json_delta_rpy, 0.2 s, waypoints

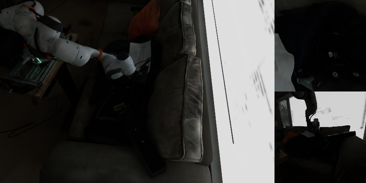R 707 -40 97, 24 6 -97, 1 -100 -6, 21. Camera 905 -796 1269, -14 53 -84, 97 26 0

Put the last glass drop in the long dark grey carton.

{"arm": {"position": {"x": -1.2, "y": -1.8, "z": -2.0}, "rotation": {"roll": -0.1, "pitch": 0.2, "yaw": -0.3}, "grip": 0.23}}
